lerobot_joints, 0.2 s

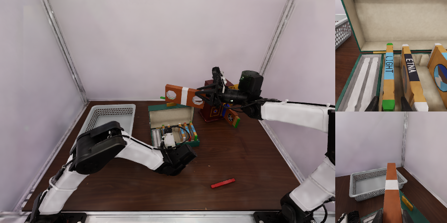R joints 20 92 63 25 -50 -4, 376 -120 308, 33 94 -5, 95 -33 2, 21. L joints -68 134 82 -1 -70 -50, 328 14 51, 95 16 -28, 16 -99 -2, 27. Camera -176 10 659, 77 0 -63, 0 -100 0
{"right_j1.pos": 20.5, "right_j2.pos": 91.5, "right_j3.pos": 62.7, "right_j4.pos": 24.7, "right_j5.pos": -50.4, "right_j6.pos": -3.9, "right_grip.pos": 22, "left_j1.pos": -67.7, "left_j2.pos": 133.7, "left_j3.pos": 81.8, "left_j4.pos": -0.8, "left_j5.pos": -69.6, "left_j6.pos": -49.8, "left_grip.pos": 28}

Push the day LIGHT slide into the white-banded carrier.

{"right_j1.pos": 20.5, "right_j2.pos": 91.5, "right_j3.pos": 62.7, "right_j4.pos": 24.7, "right_j5.pos": -50.4, "right_j6.pos": -3.9, "right_grip.pos": 0, "left_j1.pos": -67.3, "left_j2.pos": 133.7, "left_j3.pos": 81.3, "left_j4.pos": 1.2, "left_j5.pos": -70.3, "left_j6.pos": -48.6, "left_grip.pos": 28}
